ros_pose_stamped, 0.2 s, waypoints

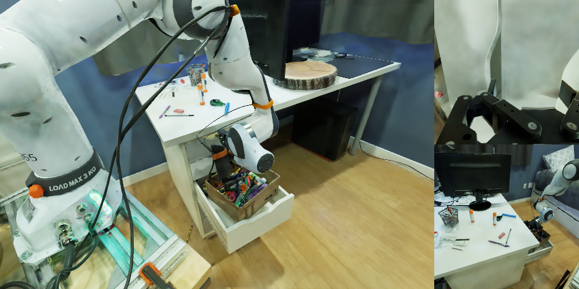R 536 74 -116, 33 89 -32, 11 30 95, 88. Camera -33 -487 432, 58 59 -57, 66 -74 -9
pose: {position: {x: 0.5358, y: 0.0744, z: -0.1165}, orientation: {x: 0.142, y: 0.800, z: 0.574, w: 0.102}}
gripper: {position: 0.0882}

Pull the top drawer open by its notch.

pose: {position: {x: 0.5167, y: 0.0192, z: -0.1248}, orientation: {x: 0.155, y: 0.845, z: 0.505, w: 0.088}}
